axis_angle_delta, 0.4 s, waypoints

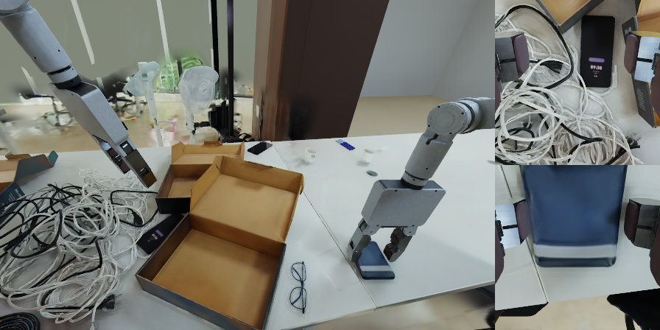R 455 -420 24, 1 -1 -100, -4 -100 1, 101. L 584 298 229, 22 -16 -96, -60 -80 -1, 102. Base. Camera 54 -5 609, 84 -4 -54, -2 -100 3

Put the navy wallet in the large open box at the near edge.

right position: -0.2 0.2 -1.2; rotation: 0.40 0.91 0.07 0.3; gripper: 5.8
left position: 0.1 0.0 0.0
base: 0.0 0.1 0.0
